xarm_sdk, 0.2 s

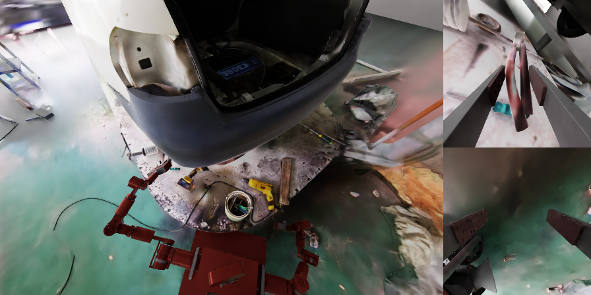R 376 -400 -307, 2 2 -100, 2 -100 -2, 94. L 610 581 89, 86 5 -51, 33 -81 49, 36. Base. Head 28 24. Camera 177 53 1093, 53 12 -84, 22 -98 -1
right.set_servo_cartesian([375.6, -400.3, -307.0, -178.6, -1.3, 0.9])
right.set_gripper_position(850)
left.set_servo_cartesian([609.9, 580.8, 88.9, 136.4, -45.2, 56.3])
left.set_gripper_position(321)
base.move(0.0, 0.0, 0.0)
head.move(27.9, 24.0)

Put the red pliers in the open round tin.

right.set_servo_cartesian([375.6, -400.2, -307.0, -178.6, -1.3, 0.9])
left.set_servo_cartesian([604.2, 513.8, 116.0, 125.2, -33.7, 61.9])
left.set_gripper_position(0)
head.move(27.8, 23.9)
